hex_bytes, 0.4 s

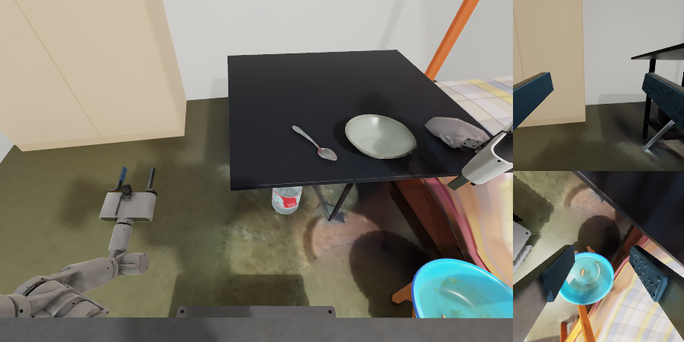R 507 458 388, 11 96 24, 77 -24 59, 59. L -425 658 583, 0 -23 97, 100 0 0, 94. Base. Camera 1282, 0 75 66, 100 0 0

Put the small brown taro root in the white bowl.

8457509208B782F7B762A800800800800800800000800800800
